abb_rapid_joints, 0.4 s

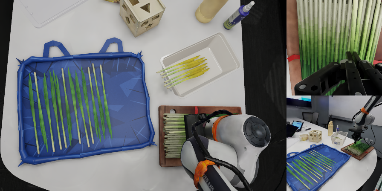R joints -2 3 -14 -149 1 152 70, 423 -127 114, -1 -1 -100, 100 4 -1, 6. Camera 435 198 853, 17 -15 -97, -1 -99 15
MoveAbsJ [-2.1,3.2,-14.1,-148.7,1.0,152.4,69.9], vmax, fine, tool0;
g_MoveTo 6.3;

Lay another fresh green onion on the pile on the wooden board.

MoveAbsJ [-3.0,11.3,-12.6,-147.6,7.8,158.9,66.3], vmax, fine, tool0;
g_MoveTo 0.0;
